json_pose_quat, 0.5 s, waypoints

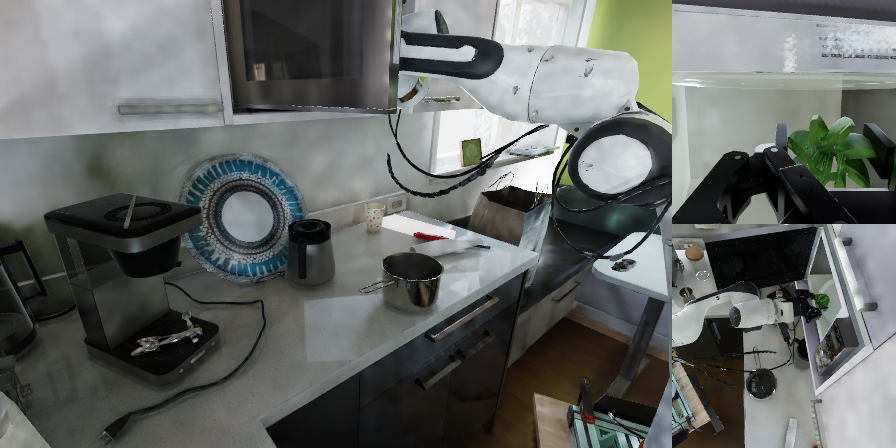R 787 -293 608, 96 -22 -19, 22 98 0, 58. Camera 323 539 561, 40 -84 -36, -90 -43 0
{"arm": {"position": [0.787, -0.293, 0.608], "rotation": [0.634, 0.086, 0.765, -0.070], "gripper": 0.058}}

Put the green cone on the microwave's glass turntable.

{"arm": {"position": [0.825, -0.307, 0.604], "rotation": [0.641, 0.088, 0.759, -0.072], "gripper": 0.018}}
